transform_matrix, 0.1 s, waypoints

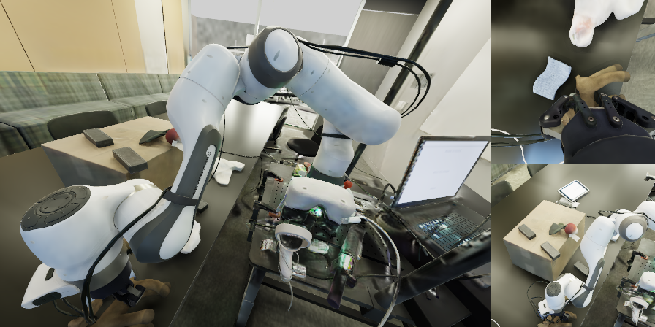R 457 485 53, -1 -1 -100, -100 -3 1, 38. Camera 196 563 595, 17 -83 -53, -95 -29 15
matrix: 0.032 -0.999 -0.009 0.457 -0.999 -0.032 -0.007 0.485 0.007 0.010 -1.000 0.053; gripper: 0.038

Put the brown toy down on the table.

matrix: 0.022 -1.000 0.002 0.469 -1.000 -0.022 -0.004 0.492 0.004 -0.002 -1.000 0.025; gripper: 0.000
